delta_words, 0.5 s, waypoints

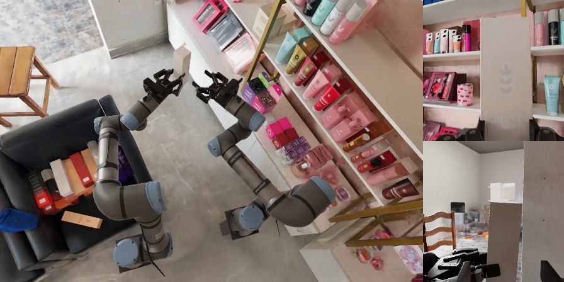R 59 892 659, -77 0 64, 64 0 77, 77. L -27 937 713, 63 -16 76, 77 0 -64, 46. Camera 1520, 11 92 39, 99 -12 0

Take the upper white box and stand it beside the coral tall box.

R left 17 away 18 tipnear 1 tipleft 1 close 1 L right 4 up 1 away 2 tipaway 1 close 40
